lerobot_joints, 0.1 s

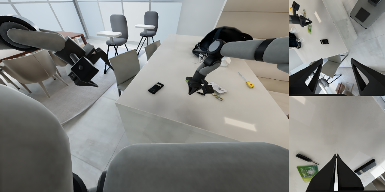R joints -77 39 -76 -64 -62 -75 -17, 484 -220 58, -8 13 -99, -13 98 14, 2. L joints -77 106 -60 -129 5 -42 -53, 360 203 264, 27 -44 -86, -50 70 -51, 79. Torso joints 640. Base. Camera 63 61 459, 71 -1 -71, -2 -100 0
{"right_j1.pos": -77.4, "right_j2.pos": 39.0, "right_j3.pos": -75.7, "right_j4.pos": -64.0, "right_j5.pos": -62.3, "right_j6.pos": -74.9, "right_j7.pos": -17.3, "right_grip.pos": 2, "left_j1.pos": -76.7, "left_j2.pos": 105.6, "left_j3.pos": -60.3, "left_j4.pos": -128.7, "left_j5.pos": 5.3, "left_j6.pos": -41.5, "left_j7.pos": -53.3, "left_grip.pos": 88, "t1.pos": 640.0, "forward.pos": 0.0, "left.pos": 0.0, "turn_left.pos": 0.0}

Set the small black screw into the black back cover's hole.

{"right_j1.pos": -77.6, "right_j2.pos": 34.6, "right_j3.pos": -76.8, "right_j4.pos": -54.6, "right_j5.pos": -51.7, "right_j6.pos": -76.3, "right_j7.pos": -21.1, "right_grip.pos": 0, "left_j1.pos": -76.7, "left_j2.pos": 105.6, "left_j3.pos": -60.3, "left_j4.pos": -128.7, "left_j5.pos": 5.3, "left_j6.pos": -41.5, "left_j7.pos": -53.3, "left_grip.pos": 88, "t1.pos": 640.0, "forward.pos": -0.1, "left.pos": 0.0, "turn_left.pos": 0.0}
